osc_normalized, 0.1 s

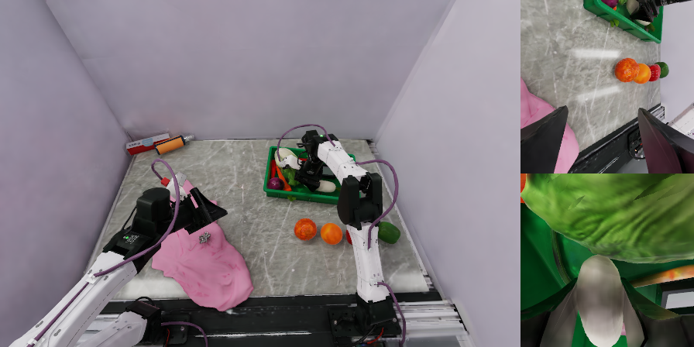R 480 -230 34, 6 13 -99, 95 -31 2, 43. L 263 123 204, 64 -60 -47, -7 -66 75, 75. Camera -73 5 823, 62 -3 -79, -4 -100 1

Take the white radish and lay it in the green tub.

[0.000, 0.000, 0.000, 0.000, 0.000, 0.000, 1.00, 0.000, 0.000, 0.000, 0.000, 0.000, 0.000, -0.76]
